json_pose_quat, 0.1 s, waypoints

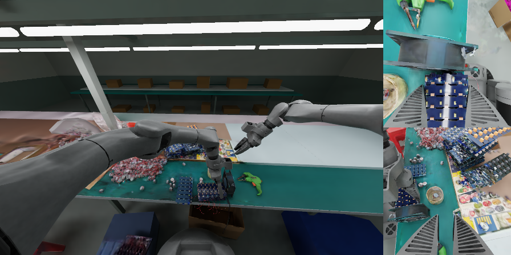R 565 -272 210, 11 46 -88, 97 -23 0, 32. L 404 -141 49, -21 -21 -96, -98 -3 22, 96. Base. Camera 48 24 726, 84 0 -54, 0 -100 -1
{"right": {"position": [0.565, -0.272, 0.210], "rotation": [0.152, -0.761, -0.601, -0.190], "gripper": 0.032}, "left": {"position": [0.404, -0.141, 0.049], "rotation": [0.148, 0.718, -0.680, -0.003], "gripper": 0.096}, "base": [0.000, 0.000, 0.000]}

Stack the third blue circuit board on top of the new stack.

{"right": {"position": [0.566, -0.271, 0.211], "rotation": [0.147, -0.764, -0.599, -0.186], "gripper": 0.072}, "left": {"rotation": [0.147, 0.716, -0.683, -0.002], "gripper": 0.110}}
